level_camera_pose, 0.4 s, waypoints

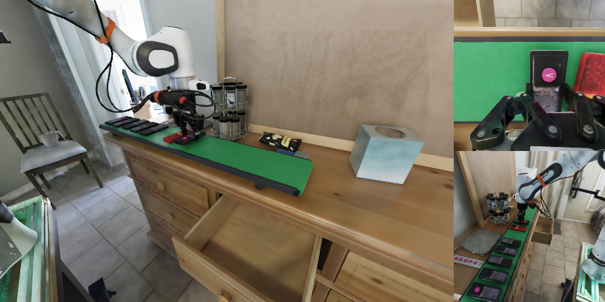R -150 268 631, 0 100 -1, -84 0 55, 53. Camera 335, -2 47 88, 100 4 0
R462567408500600499416500555053

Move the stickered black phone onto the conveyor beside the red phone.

R463567408500600500416500554013
